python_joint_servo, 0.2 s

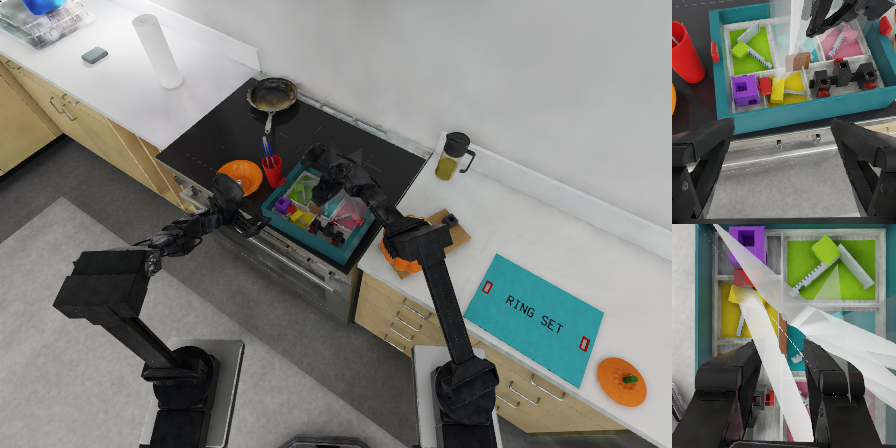R joints 26 54 -37 23 47 -46, 551 54 164, 26 46 -85, 87 -50 -1, 29. L joints 2 6 40 -92 34 123, 427 208 250, 61 -51 -60, -64 -77 0, 78. Camera -99 -23 1082, 51 2 -86, 5 -100 1
right.servo_j([0.458, 0.947, -0.650, 0.409, 0.824, -0.797])
right.gripper.move(0.029)
left.servo_j([0.041, 0.113, 0.699, -1.614, 0.590, 2.154])
left.gripper.move(0.078)

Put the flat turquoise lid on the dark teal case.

right.servo_j([0.414, 0.840, -0.514, 0.375, 0.845, -0.758])
right.gripper.move(0.031)
